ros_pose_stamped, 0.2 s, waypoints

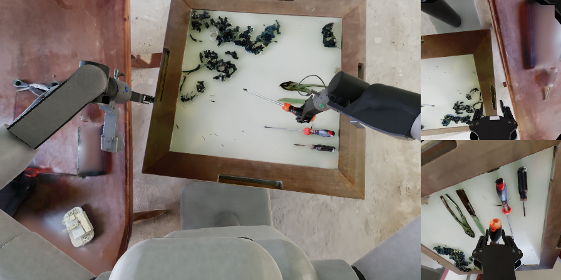R 407 -290 64, 11 15 -98, -87 49 -2, 36. L 459 224 172, 25 -6 -97, 25 97 0, 48. Camera 161 -20 893, 21 5 -98, -6 -100 -7
right_pose: {position: {x: 0.4073, y: -0.2900, z: 0.0641}, orientation: {x: -0.503, y: 0.859, z: 0.038, w: 0.085}}
right_gripper: {position: 0.0357}
left_pose: {position: {x: 0.4593, y: 0.2242, z: 0.1722}, orientation: {x: 0.128, y: 0.983, z: -0.016, w: 0.129}}
left_gripper: {position: 0.0482}

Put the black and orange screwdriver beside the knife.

right_pose: {position: {x: 0.3993, y: -0.3690, z: 0.0559}, orientation: {x: -0.629, y: 0.774, z: 0.041, w: 0.049}}
right_gripper: {position: 0.0000}
left_pose: {position: {x: 0.4593, y: 0.2243, z: 0.1724}, orientation: {x: 0.128, y: 0.983, z: -0.016, w: 0.129}}
left_gripper: {position: 0.0486}
